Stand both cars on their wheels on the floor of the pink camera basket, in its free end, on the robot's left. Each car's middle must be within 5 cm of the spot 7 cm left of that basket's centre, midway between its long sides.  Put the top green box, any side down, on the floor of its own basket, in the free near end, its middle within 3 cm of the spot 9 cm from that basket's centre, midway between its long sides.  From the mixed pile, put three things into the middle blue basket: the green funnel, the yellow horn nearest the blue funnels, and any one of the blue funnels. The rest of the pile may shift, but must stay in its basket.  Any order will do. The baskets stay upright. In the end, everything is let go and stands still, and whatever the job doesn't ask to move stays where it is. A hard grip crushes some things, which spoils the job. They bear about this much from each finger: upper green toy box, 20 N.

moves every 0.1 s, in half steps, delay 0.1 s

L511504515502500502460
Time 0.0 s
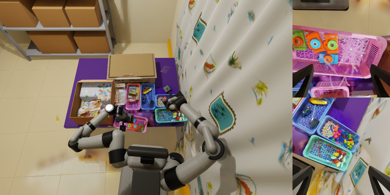C562 R547742381504584555583467545089e572669285 L461804361499600498400500506089e399747308

R506504498 L520506531504502504460
R506504498 L543514565510504505460e544542553
L561516592517504509478e562534576
L574512611519506509494
L579506617521506509500
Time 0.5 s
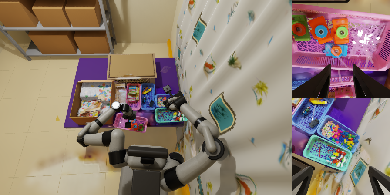C562 R547742381504584555583467545089e572669285 L472810376494600504401494508034e410754319

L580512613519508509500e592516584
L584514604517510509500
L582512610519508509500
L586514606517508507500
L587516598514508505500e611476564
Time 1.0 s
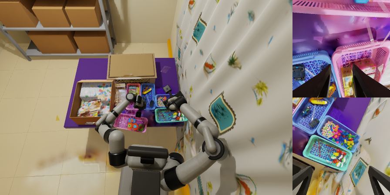C562 R547742381504584555583467545089e572669285 L490815403484597520402482512034e434758337

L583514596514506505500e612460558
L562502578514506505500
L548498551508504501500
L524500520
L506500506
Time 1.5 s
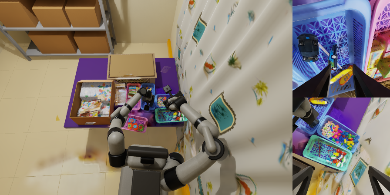C562 R547742381504584555583467545089e572669285 L504818420482594529403477513034e454754346

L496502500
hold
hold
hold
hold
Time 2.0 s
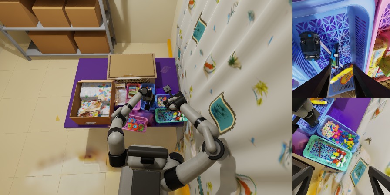C562 R547742381504584555583467545089e572669285 L504818420482594529403478513034e456753347

L502506504500502498500
L509510507500504494500
L513522511497504492500
L519532515497506490500
L513536513498504494500
L507532512
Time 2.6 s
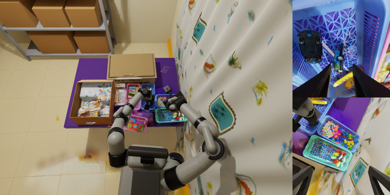C562 R547742381504584555583467545089e572669285 L505824423489595528403484517034e460753348

L505528512
L505526512
L505518508
L507510508
L505502508
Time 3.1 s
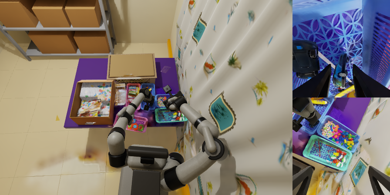C562 R547742381504584555583467545089e572669285 L505831424489596527403484518034e466751348

L502498506
L502496504
L502496504
L500498504
hold
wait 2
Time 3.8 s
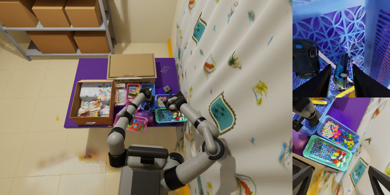C562 R547742381504584555583467545089e572669285 L505831425489595528403484518034e467751349

hold
L500498502502500500480
L500500502502500500480
L498502498500500500489
L498502498500500500493
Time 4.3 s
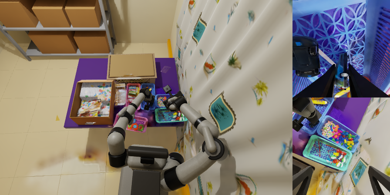C562 R547742381504584555583467545089e572669285 L506830425489595528403484518021e466751348

L498502498500502500493
L500502498500502500494
L502488496498500500504
L504472494498500500490
L503442492500500498490
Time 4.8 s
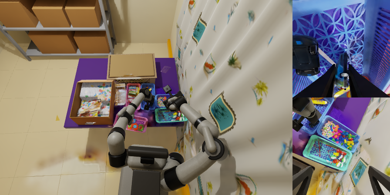C562 R547742381504584555583467545089e571669285 L506828425490595528403485517020e462751348

Re482490495 L499422486500502496504
Re480490495 L486414477496502478500
R494494504 L475420466491502465500
R490492505 L457426457486502451500
R498500502 L454430449484502443500
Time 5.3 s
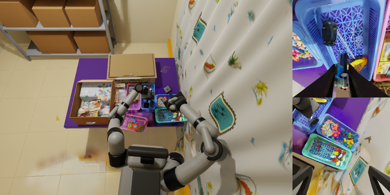C562 R547742381504584554583467545089e570668285 L506806418515596523402511519020e445753344

R474504502496488506500 L454434445484502439500
R448504504497476510500 L464432444483504437500
R414508506493462517500 L468430444483504437500
R390514504489452521500 L468428444483504437500
R376518503488446523500 L470428442483504437500
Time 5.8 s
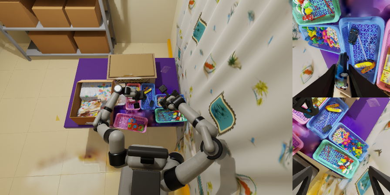C562 R532743382482585549573478565089e570668288 L498786405566574510425564516020e425757334

R378518503488446523500 L470426442483504437500
R380520503488446523500 L470426440483504435500
R380520503487446521500 L470426442483504435500
R392526502489454517500 L472428444483506437500
R404532503491462515500 L474428446484506439500
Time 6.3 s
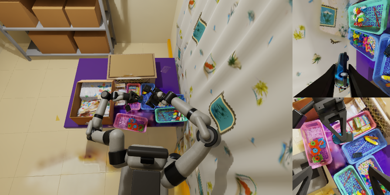C562 R501745384447581526539496592089e567671301 L491765392596527500473596506020e416762323

R432544503493478509500 L481444459489504455500
R450552506494490502500 L486466471494502470500
R462552505 L493484484497502486500e489498487
R464548507 L495492492500502494500e490490495
R474536504
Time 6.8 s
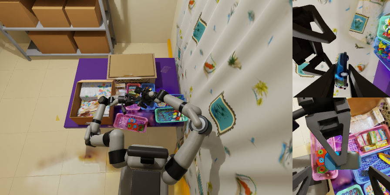C562 R489756386442580517529500596089e563676313 L488757386600502498498600500020e413765317

R484526503 L500494500
R494512504
R498508502
R500504500
hold
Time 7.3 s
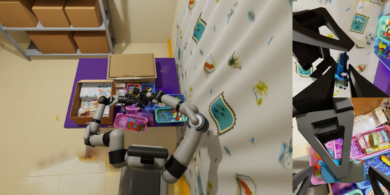C562 R486759386442580517529501596089e561678316 L488756386600502498498600501020e413764317

R500504500
hold
hold
hold
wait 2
R500500500500500500469
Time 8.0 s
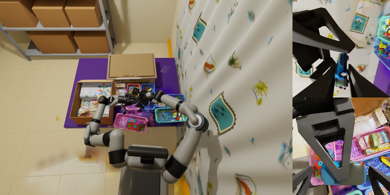C562 R486759386442580517528501596089e561678317 L488756386600502498498600501020e413764317

R500500500500500500469
R500502500500500500482
R498502496500500500493
R498502496500500500493
R500500498500500500493
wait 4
L496500500500500500533
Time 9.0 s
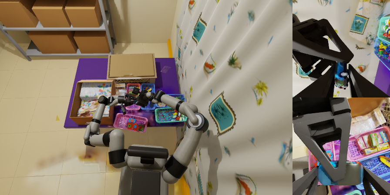C562 R486759387442580518529500596066e561678317 L488756385600502497498600501020e412764317

L492500499500500500533
L471504508498496502523
L451510516494494504505
L439530544485484515500
L441544566480474524500
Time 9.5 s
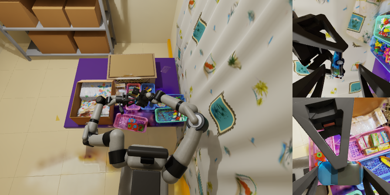C562 R486759386442580517529500596066e561678317 L481759389600507501493600496052e410760317

L452556586474468532500
L461566595469464536500
R494508500 L463568599469462538500
R488516497 L461562599471464538500
R465548486500496500490 L467562593469464536500
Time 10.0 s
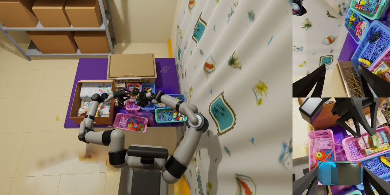C562 R485759386442580518529499596066e560679319 L470777412588542524468588465052e408750321

R446576478 L478558586470464534500
R429604467496492498490 L492552563471464536500
R421610466496492498490 L503548548469464536500
R417610468498492500504 L510546529469466536500
R419610468498494500500 L514540527471466536500
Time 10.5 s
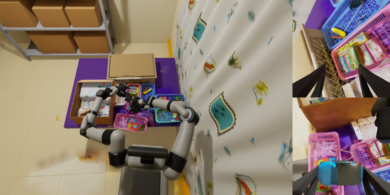C562 R469781381442580515525500597066e551690330 L466793427558575532462560430052e413746328

R419610466498492498490 L520538525471466536500
R417610464498492498490 L522540525471466536500
R417608462498492500490 L524538524471466536500
R419608462498492500504 L524538526468464534500
R434600469500494500500 L520538525470464534500
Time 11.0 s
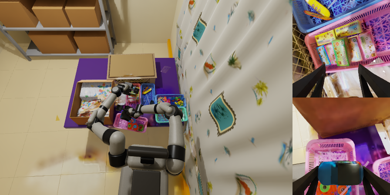C562 R452808374443581512521500598065e537709340 L469805433519596520474525407052e425744338

R446592474500496502490 L528536524472468532500
R469578482 L529524518479478522500
R485568491 L527514510485486513500
R494550494498500500504 L512504503492494507500
R494540494 L506498502
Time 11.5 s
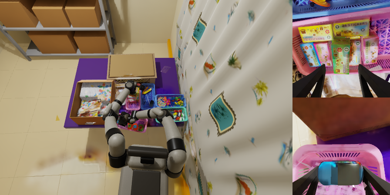C562 R446827372443581512520500598065e529725342 L472812436498600506488505401052e444743348

R492524495500498502490
R494518494
R496508496
R496504498500498500504 Le502488502
R496502496 Le502488502
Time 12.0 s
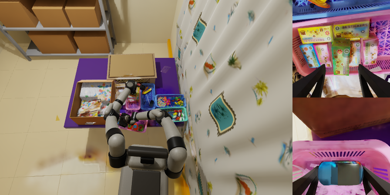C562 R446830372442581512520500598065e528729341 L472811436498600505488505401052e445742348

R496502496498498500490
R496502496 L502504500
R496502496 L502504500
R498500496500500500504
R500500498500500500490
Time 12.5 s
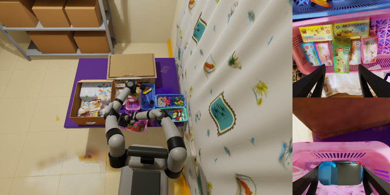C562 R445830372442581511519500598065e528730341 L472811436497600505488505401052e445741348

R500500500500500500493
R500500500500500500493
R500500498500500500493
R500500500500500500514 L500508500
R500500502500500500511 L498516502
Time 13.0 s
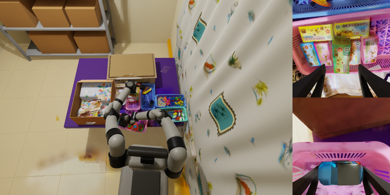C562 R445830372442581511519500598068e528729341 L472811436498600505489505401052e446741349

R500482500500500500508 L496528504500498500500
R500466498 L496538504
R510440497500500498500 L502542500
R526426504502502494500 L506540498
R562432498503498484500 L506528498
